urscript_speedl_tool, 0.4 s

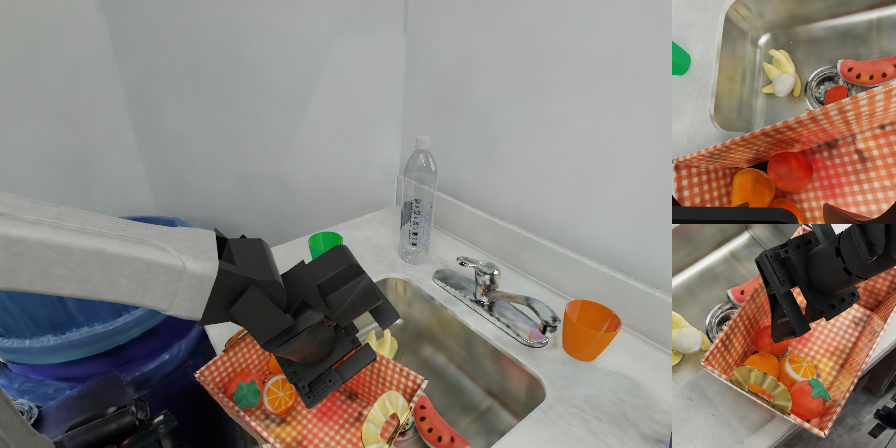R -57 429 354, 21 81 55, 54 37 -75, 63. Camera 515, -2 49 87, 100 4 0

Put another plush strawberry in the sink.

speedl(in_tool([-0.003, 0.000, 0.053, 0.01, -0.01, 0.01]), a=5)
rq_move(37)
